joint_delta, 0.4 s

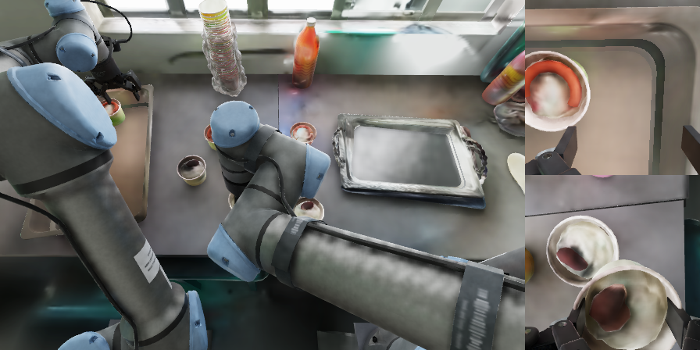R joints -29 -94 -115 -61 90 156, 345 48 130, 0 0 -100, -100 10 0, 69. L joints -66 -128 -71 -71 90 13, 722 474 103, 0 0 -100, 17 -99 0, 88. Camera 76 -3 748, 49 1 -87, 1 -100 -1

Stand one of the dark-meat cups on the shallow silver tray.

R352568432499500352501 L407551416532500407500
